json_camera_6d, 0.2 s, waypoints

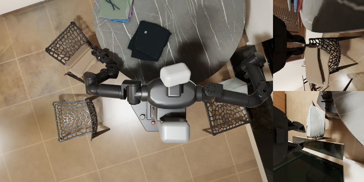R 879 -109 1866, 23 33 92, 91 -40 -9, 37. L -357 -332 1979, -65 -47 59, -62 78 -7, 9. Camera 2004, -2 2 -100
{"right": {"position": [0.879, -0.109, 1.866], "rotation": [-0.337, -0.857, 0.390, 0.913, -0.398, -0.087], "gripper": 0.037}, "left": {"position": [-0.357, -0.332, 1.979], "rotation": [0.432, 0.413, 0.802, -0.622, 0.780, -0.067], "gripper": 0.009}}

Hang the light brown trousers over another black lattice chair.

{"right": {"position": [0.879, -0.108, 1.866], "rotation": [-0.338, -0.857, 0.390, 0.913, -0.399, -0.086], "gripper": 0.038}, "left": {"position": [-0.355, -0.327, 1.983], "rotation": [0.433, 0.423, 0.796, -0.623, 0.779, -0.075], "gripper": 0.000}}
